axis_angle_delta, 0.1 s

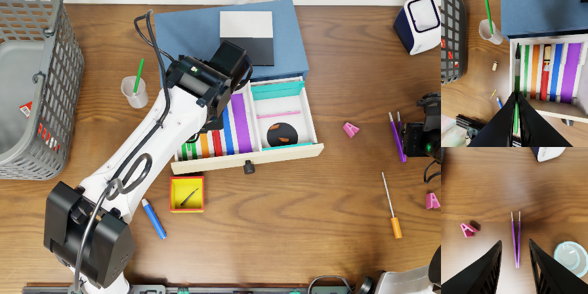R 366 -392 75, 60 3 -80, 5 -100 0, 39. L 343 106 183, 25 24 -94, 15 -97 -21, 7. Camera 33 39 898, 33 0 -94, 0 -100 0

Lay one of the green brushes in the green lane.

right gripper: 4.0
left position: 1.1 0.8 -4.3; rotation: 0.62 0.78 -0.01 5.4; gripper: 0.0
